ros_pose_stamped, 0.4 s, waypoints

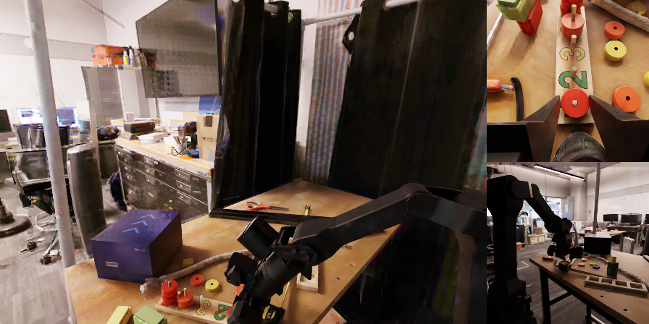R 411 106 32, 57 18 -80, 31 -95 0, 33. Camera 158 447 480, 54 -80 -25, -83 -56 -1
pose: {position: {x: 0.4112, y: 0.1063, z: 0.0317}, orientation: {x: -0.938, y: -0.148, z: -0.310, w: 0.049}}
gripper: {position: 0.0332}

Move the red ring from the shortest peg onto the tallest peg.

pose: {position: {x: 0.4134, y: 0.1067, z: 0.0694}, orientation: {x: -0.938, y: -0.148, z: -0.309, w: 0.049}}
gripper: {position: 0.0301}
